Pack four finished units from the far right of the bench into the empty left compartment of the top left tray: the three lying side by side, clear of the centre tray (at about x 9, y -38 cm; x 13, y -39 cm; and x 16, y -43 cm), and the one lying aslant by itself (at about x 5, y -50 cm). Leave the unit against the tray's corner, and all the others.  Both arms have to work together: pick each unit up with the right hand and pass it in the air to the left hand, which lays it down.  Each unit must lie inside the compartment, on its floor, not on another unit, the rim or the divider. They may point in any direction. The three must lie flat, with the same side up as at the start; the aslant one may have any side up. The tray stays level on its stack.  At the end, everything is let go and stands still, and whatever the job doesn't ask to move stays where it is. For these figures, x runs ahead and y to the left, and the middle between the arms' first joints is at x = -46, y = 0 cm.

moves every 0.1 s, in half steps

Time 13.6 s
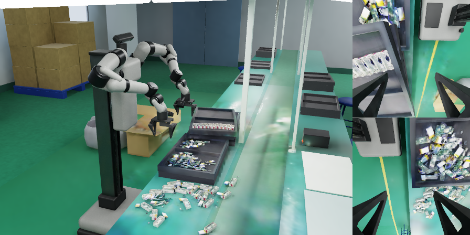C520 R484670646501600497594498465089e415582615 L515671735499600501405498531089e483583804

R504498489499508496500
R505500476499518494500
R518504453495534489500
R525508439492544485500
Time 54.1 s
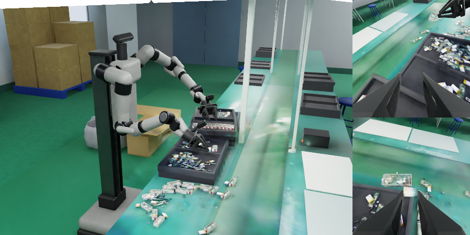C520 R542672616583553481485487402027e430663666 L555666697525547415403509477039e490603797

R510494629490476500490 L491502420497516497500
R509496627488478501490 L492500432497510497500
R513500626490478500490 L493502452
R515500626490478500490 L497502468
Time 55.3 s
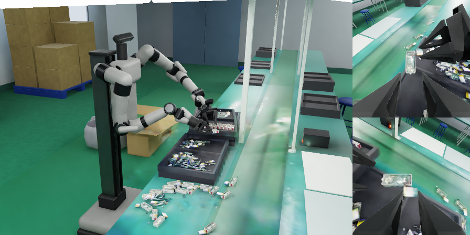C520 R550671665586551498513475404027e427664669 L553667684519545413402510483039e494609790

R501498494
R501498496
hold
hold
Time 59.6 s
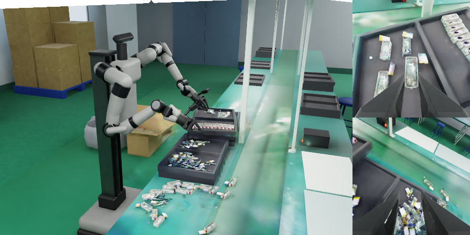C520 R535663649586551498513475404040e415664660 L554678778570565469458502409023e471580813

R503498493 L497508503
R501498496 L499500494
L500498492
L498500492
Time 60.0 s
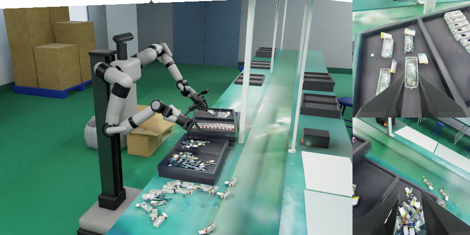C520 R535663649586551498512475404040e414664660 L554678779570565469458502409023e471580813

L498500492
L501498494
hold
hold
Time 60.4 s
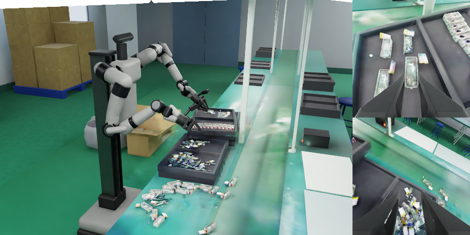C520 R535662649586551497512474404040e414663660 L554678779570564468458501409023e471581813

hold
L500514498
L500526498
L500530500
L499526506
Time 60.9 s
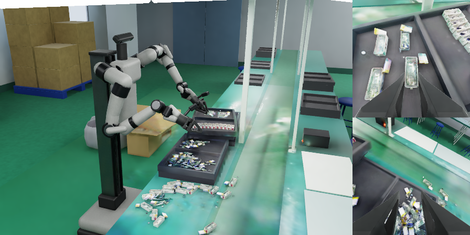C520 R535662649586551497512474404040e414663660 L554683777569565467458499409023e472584812

L503516505
L503512505
L505508505
L503506505
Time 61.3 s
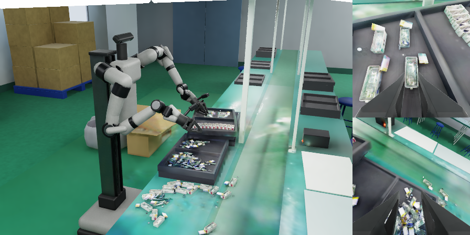C520 R535662649586551497512474404040e414663660 L554685777569565467458498409023e473586812

L505502505504500499517
L503500505504500499517
L505498505504500499513
L503500505
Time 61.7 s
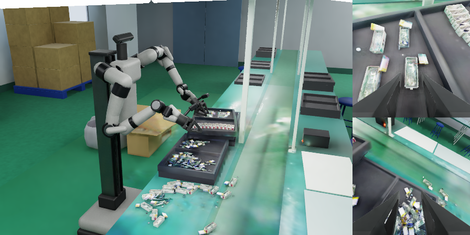C520 R535662649586551497512474404040e414663660 L554685777569565467458499409039e473586812

L503500505
L503500505
L501500504
hold
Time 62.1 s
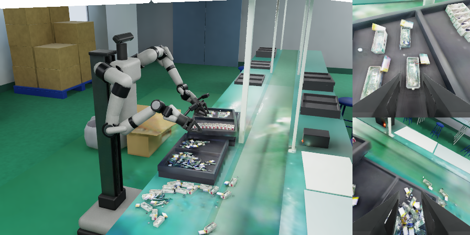C520 R535662649586551497512474404040e414663660 L554685778569565468458500409039e473585812

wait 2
L496480501
L494460501
L487424507
L480404513
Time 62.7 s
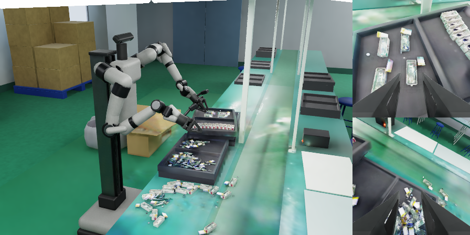C520 R535662649586551497512474404040e414663660 L552676778569565468457501410039e470579813

L481416515
L486438511
L487472505
L492494500
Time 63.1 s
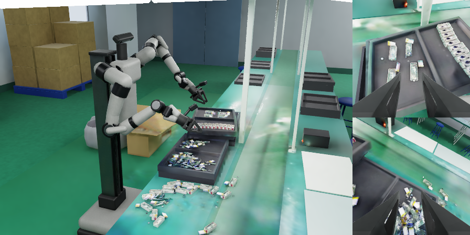C520 R535662649586551497512474404040e414663660 L551665780570564469458503409039e463569813

L496502499
L493504497
L493504497
L495504497
L497502497
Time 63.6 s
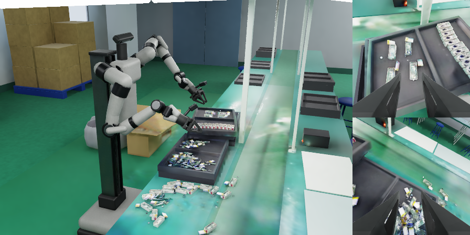C520 R535662649586551497512474404040e414663660 L550665780570565469458502409039e463569813

hold
hold
hold
hold
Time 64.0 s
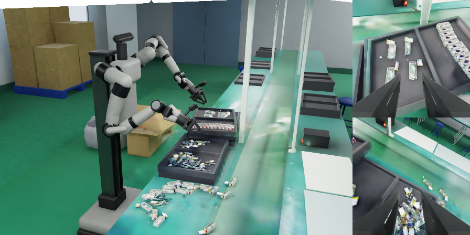C520 R535662649586551497512474404041e414663660 L550665780569565469458501409039e463569813

hold
hold
hold
hold
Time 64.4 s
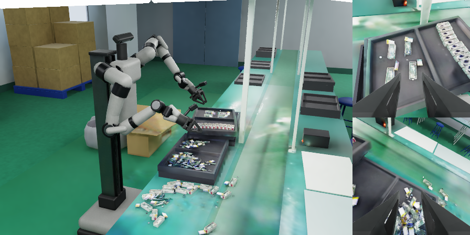C520 R535662649586551497512474404040e414663660 L550665780569565469458501409039e463569813

hold
hold
hold
hold
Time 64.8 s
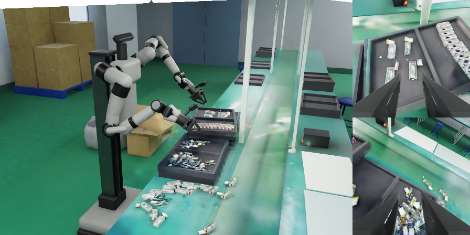C520 R535662649586551497512474404041e414663660 L550665780569565469458501409039e463569813

done
